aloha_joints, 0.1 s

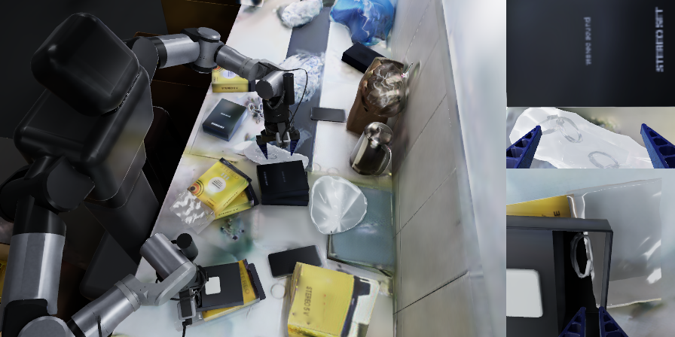R joints -37 -76 49 -127 -69 75 36, 251 -245 120, 2 2 -100, -92 -39 -3, 13. L joints -36 60 -28 -86 79 69 141, 428 272 119, 18 -37 -91, -94 -35 -5, 88. Camera 491 -474 1159, -11 54 -84, 98 21 0
[-0.621, 1.051, -0.493, -1.496, 1.387, 1.209, 2.462, 0.85, -0.651, -1.320, 0.855, -2.222, -1.196, 1.307, 0.634, 0.13]

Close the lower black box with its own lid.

[-0.621, 1.051, -0.493, -1.496, 1.387, 1.209, 2.462, 0.87, -0.680, -1.284, 0.848, -2.219, -1.194, 1.309, 0.638, 0.13]
